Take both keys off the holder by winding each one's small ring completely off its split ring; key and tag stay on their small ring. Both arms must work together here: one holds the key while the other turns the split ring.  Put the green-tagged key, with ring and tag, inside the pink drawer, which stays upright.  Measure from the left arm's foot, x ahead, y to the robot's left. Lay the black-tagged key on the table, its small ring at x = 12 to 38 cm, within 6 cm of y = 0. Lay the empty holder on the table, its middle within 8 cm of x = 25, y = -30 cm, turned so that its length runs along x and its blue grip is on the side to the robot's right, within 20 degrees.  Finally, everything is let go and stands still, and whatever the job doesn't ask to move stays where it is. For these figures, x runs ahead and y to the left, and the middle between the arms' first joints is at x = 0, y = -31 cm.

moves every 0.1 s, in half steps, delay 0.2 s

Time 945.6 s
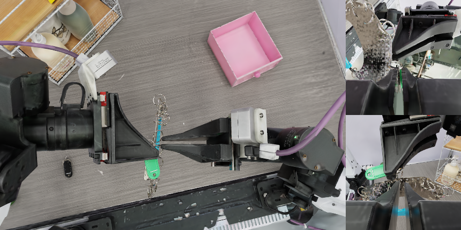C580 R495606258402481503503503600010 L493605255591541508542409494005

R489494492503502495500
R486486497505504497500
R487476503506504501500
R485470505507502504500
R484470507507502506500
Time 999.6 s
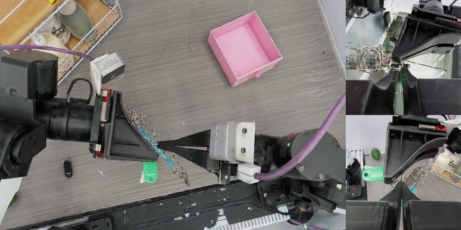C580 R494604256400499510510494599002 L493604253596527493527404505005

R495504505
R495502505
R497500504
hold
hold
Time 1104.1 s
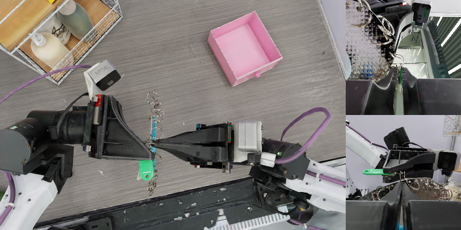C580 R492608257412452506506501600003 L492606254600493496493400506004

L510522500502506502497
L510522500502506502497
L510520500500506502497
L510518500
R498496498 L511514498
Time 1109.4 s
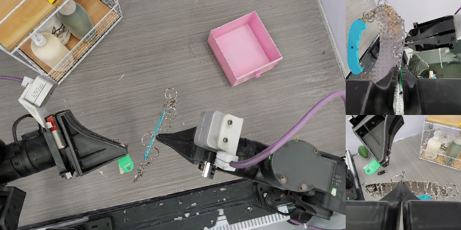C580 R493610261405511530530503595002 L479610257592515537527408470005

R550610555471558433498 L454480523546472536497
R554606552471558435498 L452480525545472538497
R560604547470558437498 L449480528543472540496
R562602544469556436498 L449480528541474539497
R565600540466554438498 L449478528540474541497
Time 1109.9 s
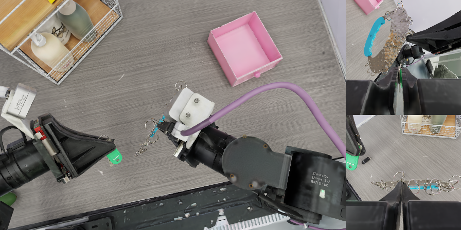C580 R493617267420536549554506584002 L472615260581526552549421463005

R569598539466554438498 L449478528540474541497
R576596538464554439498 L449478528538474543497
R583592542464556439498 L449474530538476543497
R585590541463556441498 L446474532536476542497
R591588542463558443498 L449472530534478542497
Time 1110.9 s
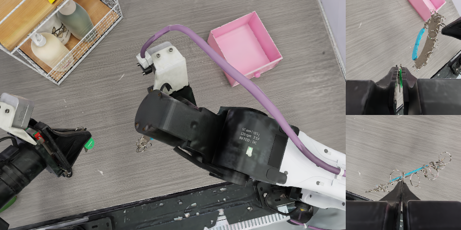C580 R494631277462575553588513545002 L456625266550548572586460467005

R594568512449550461498 L458468526529512539497
R592566507446548464498 L460466524529514537497
R590562501446546466498 L464462525529514535497
R587558496443544470498 L474456525528514531497
R584554491443544472498 L481454525527514526497
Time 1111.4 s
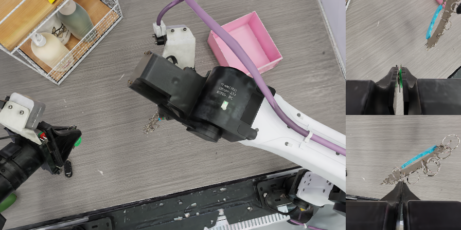C580 R496636283475587543597519518002 L451629267544555571589481459005

R582552491442542475498 L483452523526510520496
R582548489441542477498 L485452521525506516497
R579546484443544482498 L488450520525502509497
R576542481446546485498 L490448520521498506497
R572538480454550486498 L490448520522498505497
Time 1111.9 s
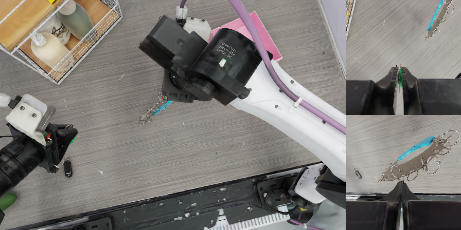C580 R498639287477594526596526491002 L449631268544558569586493450004

R570540480458554485498 L490448520520496502497
R569542476463556482498 L489446522522496503497
R566536477467556483498 L494450519520498500497
R566524479473548484498 L494462517516498501497
R567520481475542482498 L496476511510498500497
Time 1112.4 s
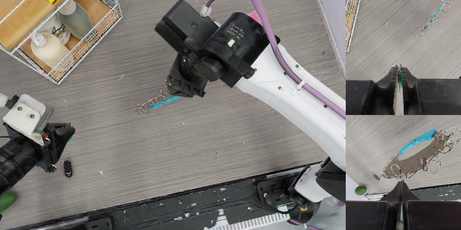C580 R500642290476595517588529462002 L448628269543556570586497450004

R568522480478530479498 L499486504506500499497
R568528478479522475498 L500494502
R570532476479514473498
R571532474479510473498
R573532474480508471498 L503502496
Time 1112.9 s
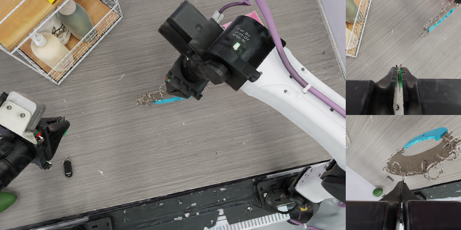C580 R498640290473595518579532447002 L447624271542552574587500451004

R573532474480508471498 L503502496
R569530472480506471498 L503502496
R562526468481504474498 L503504496
R552520466483502476498 L503504496
R543514470486500481498 L503504496
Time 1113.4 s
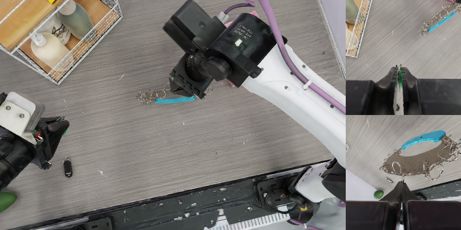C580 R501642291476596516577529444002 L447624271542552574587500451004

R534510474489500485498 L502504498
R525506479490500488498 L502504498
R518504481494500491498 L500504498
R513502488495500495498 L500504498
R505500497 L500504498
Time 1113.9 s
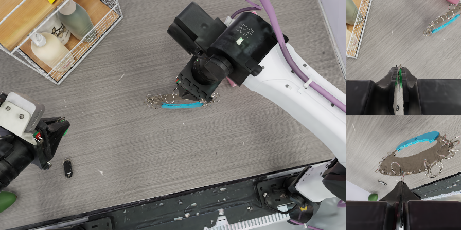C580 R506644288484598511579520442002 L447624271543551574587500450004

L500504498
L500504498
R496498501 L500504498
L500504498
L500504500
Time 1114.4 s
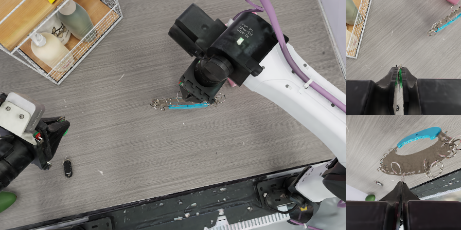C580 R508644287486599510579517441002 L447624271543551574587500450004

R496498501
hold
hold
hold
hold
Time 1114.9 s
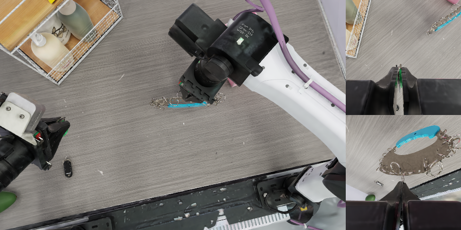C580 R508644287486599510579517441002 L447624270543552574587500450004

hold
hold
hold
hold
hold
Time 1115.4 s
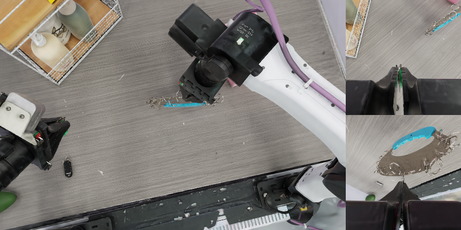C580 R508644287486599510579517441002 L447624270543552574587500450004

hold
hold
hold
hold
hold
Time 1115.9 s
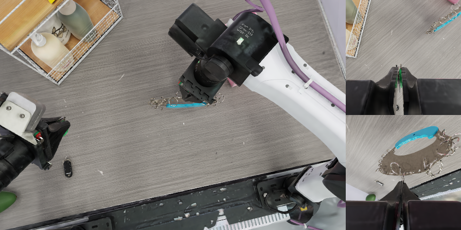C580 R508644287485598510579518441002 L447624271543552574587500450004

hold
hold
hold
hold
hold
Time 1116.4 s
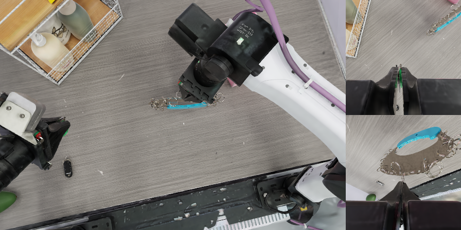C580 R507644287485598510579518441002 L447624271543552574587500450004

hold
hold
hold
hold
hold
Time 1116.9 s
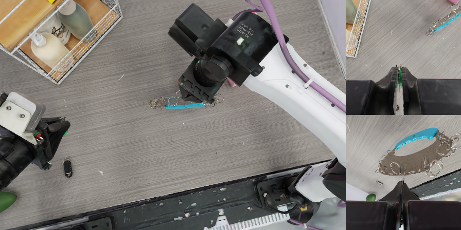C580 R507644287485598510579518441002 L447624271543552574587500450004

hold
hold
hold
hold
hold
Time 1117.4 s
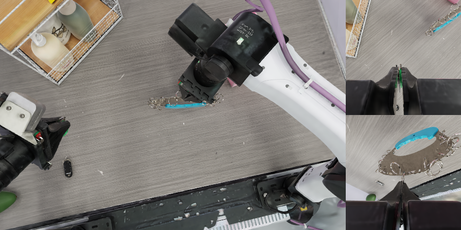C580 R507644287485598510579518441002 L447624271543552574587500450004

hold
hold
hold
hold
hold
hold
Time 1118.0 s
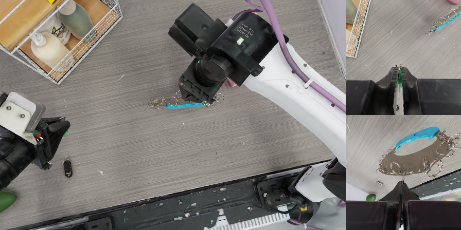C580 R507644287485598510579518441002 L447624271543552574587500450004

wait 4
R504508503500504500498
R505516507500508500498
R508524510498518502498
R511534508496528501498
R510538510493538503498
R508538512493544505498
R504534511492548507498
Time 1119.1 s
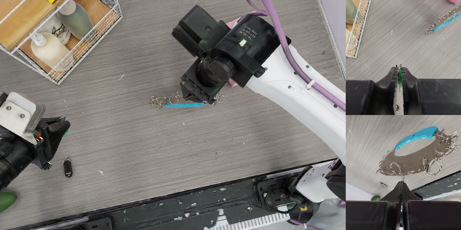C580 R508646288485598510574518435002 L447624271543552574587500450004

R503532513492550507498
R496530497492546507498
R487530483491540506498
R479530465491524502498
R469530453492510500498
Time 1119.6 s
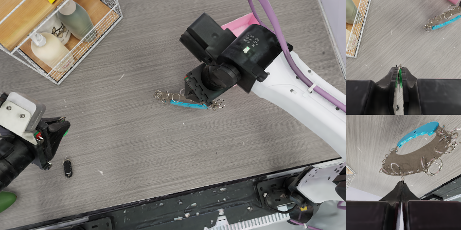C580 R510650289485598511556518419002 L447624271543552574587500450004

R456536440492494498498
R455544433493484494498
R448552436491480492498
R443564441490476488498
R435580449489478485498
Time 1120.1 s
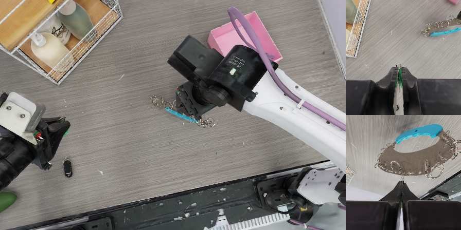C580 R503652281483598509551517416002 L447624271543552574587500450004

R427586460489478483498
R424584474493482484498
R433606480492484478498
R454624484492488472498
R476638487491490465498
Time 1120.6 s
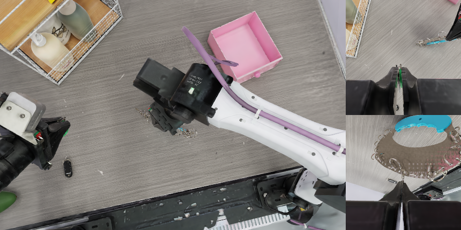C580 R488656273480598505562516423002 L447624271543552574587500450004

R500614492494494468498
R492578490498494481498
R486554489502492490498
R486550489502494492498
R488562489500494492498
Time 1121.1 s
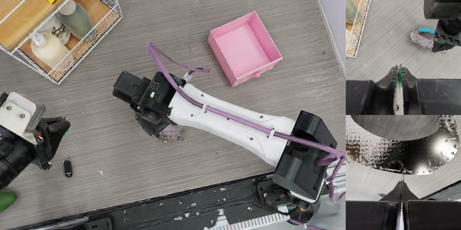C580 R482673272491600499566505425002 L447624271543552574587500450004

R492564488500494492498
R496564489500494490498
R501564486498494489498
R508566483499494487498
R510568482497494485498
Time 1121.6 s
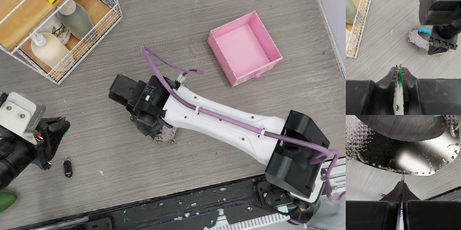C580 R479676272489599501567508426002 L447624271543552574587500450004

R514566482497494485498
R516568481497496485498
R518566481497496485498
R518562481497496485498
R518556483497496485498
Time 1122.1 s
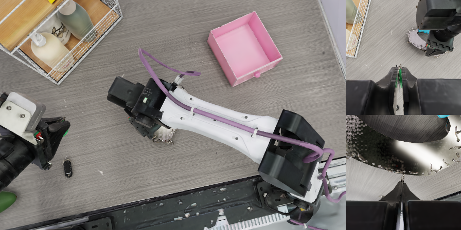C580 R477679272488599501567509427002 L447624271543552574587500450004

R518554483497496485498
R520554484497496485498
R520554482497496485498
R520554482497496483498
R520548484497496485498
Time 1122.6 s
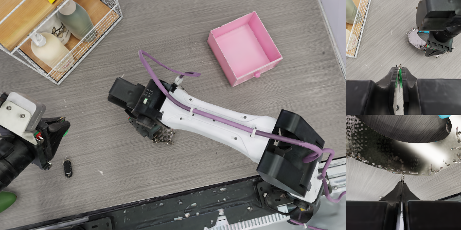C580 R477679272488599501567509427002 L447624271543552574587500450004

R514532491498498489498
R511512498
R505500503
R502496502
R502496500
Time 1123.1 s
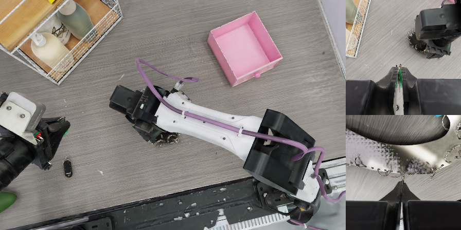C580 R479686269494600500569504428002 L447624271543552574587500450004

R502496500
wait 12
R500486502
R497476504500502500498
R494474509500504500498
R487472514502506502498
R481480521502508502498
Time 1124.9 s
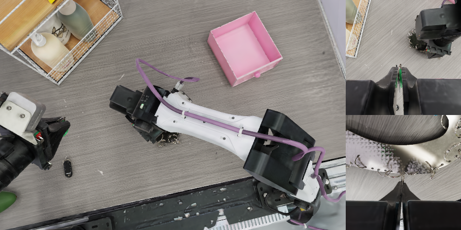C580 R480686269495600499569503428002 L447624271543552574587500450004

R479490522500508502498
R476496528498510500498
R476506528498510500498
R480510526496512497498
R485510523496512497498
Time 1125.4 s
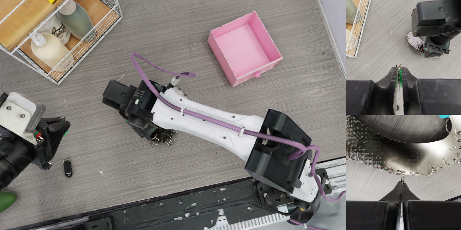C580 R476682272493600501568505427002 L447624271543552574587500450004

R488506518496510497498
R491512514498508500498
R494516511498508500498
R493520513498508500498
R493526513498510500498
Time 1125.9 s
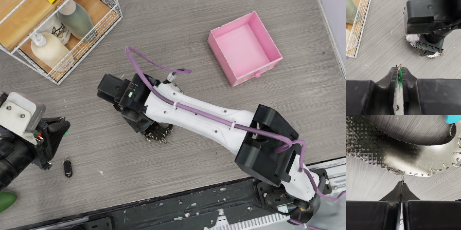C580 R473682275494600501566505425002 L447624271543552574587500450004

R493530513498512500498
R492522511500510502498
R492518509500508502498
R492518509500506502498
R492516507500506502498
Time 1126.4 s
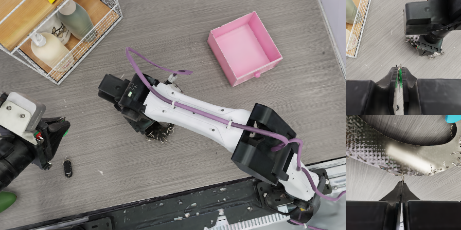C580 R474684275496600500564503424002 L447624271543552574587500450004

R494518507500506502498
R494518507500506502498
R495516505
R499516504
R502510500
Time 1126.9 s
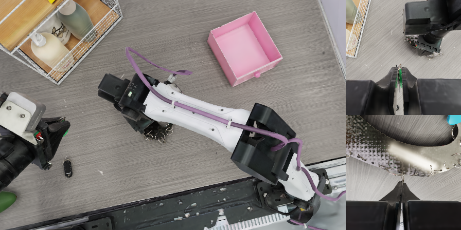C580 R473685276494600501563505422002 L447624271543552574587500450004

R502504498
R503500496
R503500496
R503500496
R503500496
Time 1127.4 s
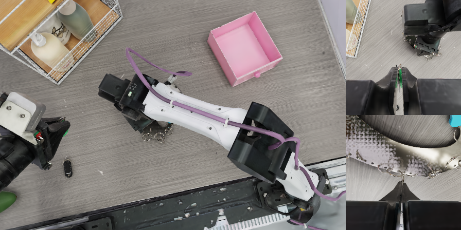C580 R473686277494600501562504421002 L447624271543552574587500450004

hold
hold
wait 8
R500498500500500500515
R500498500500500500515
R500498500500500500513
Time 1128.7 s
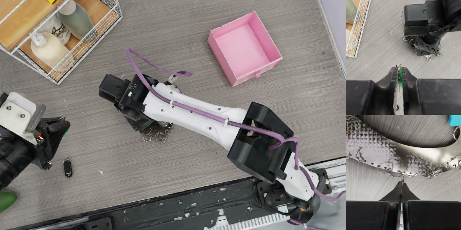C580 R473686277494600501562504421002 L447624271543552574587500450004

hold
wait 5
R500492500
R500486500
R500468500
R498450502
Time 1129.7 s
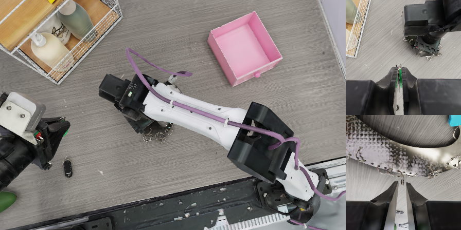C580 R473686277495600501562504421016 L447624271543552574587500450004

R505424503
R511404504503500507500
R540392502506502509500
R559374502509500514500
R549392500509500514500
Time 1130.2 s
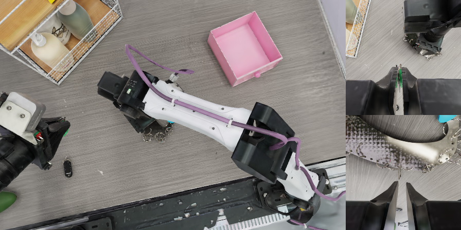C580 R475682276497600499561501421016 L447624271543552574587500450004

R529428500508498510500
R508470500503496505500
R505500497
R505502495
R505502497
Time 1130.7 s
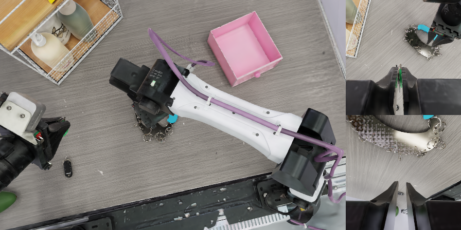C580 R481666278490599503559509420016 L447624271543552574587500450004

R505502497
hold
hold
R525480499504500501500
R547462500507500504500
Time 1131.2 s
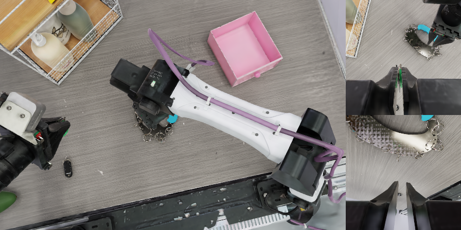C580 R482667277491600503560508421016 L447624271543552574587500450004

R569442500509502506500
R550432506512502511500
R550428515516502512500 L504500501
R557442512517500508500 L509500504
R574452507516500503500 L511500506
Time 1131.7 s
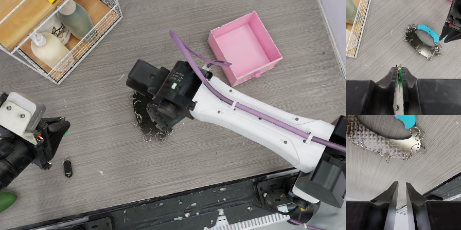C580 R491662276490599504560509421016 L447624271543552574587500450004

R558456508513500505500 L511500506
R559454510515500505500 L524500513
R569462512516500503500 L533500519500502498497
R582470509516500499500 L542498523
R588472510518502500500 L552498534503502496497
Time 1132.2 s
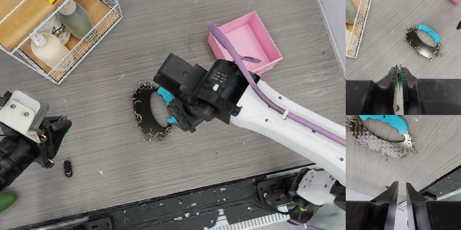C580 R501654275487599508560514421016 L448624271542552574587501450004

R590476511519500498500 L559494539
R588486510517500497500 L564492544505500495497
R587492512515500495500 L569492549507498495497
R587494512514500493500 L572490554509498494497
R588494510514498493500 L578486557509498494497
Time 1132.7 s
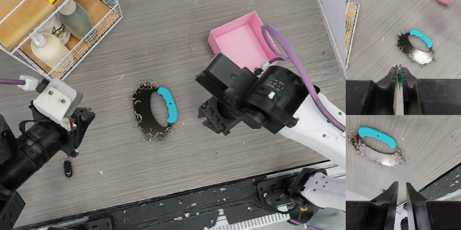C580 R520651275488598515559519422016 L460627276546554570584500445004

R561494509511498494500 L556480546509496494497
R564496507510498492500 L555478548512496492497
R568496508508498491500 L561474552514496493497
R584500508506498489500 L578474557516500491497
R568498508506498491500 L566474547514500493497
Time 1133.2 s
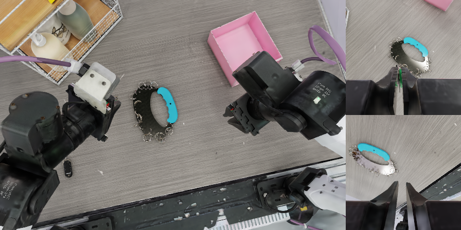C580 R533650276490598519559521422016 L471632282547555569583499444004

R567496504506496491500 L563476548514498491497
R569498504506496489500 L565474551516498491497
R585500504504498489500 L582478558517500489497
R569498504506498491500 L568478547514500491497
R569498502504496491500 L568480547512500490497
